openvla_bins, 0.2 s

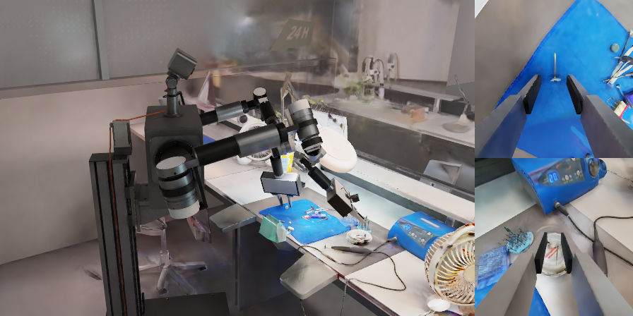R 451 222 1644, 71 69 14, -15 35 -93, 16. L 204 193 1899, 23 75 62, 91 6 -41, 31. Base. Camera 861, 0 -94 -34

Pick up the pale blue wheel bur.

128 128 128 128 128 128 51 128 129 129 128 128 128 92 128 128 128
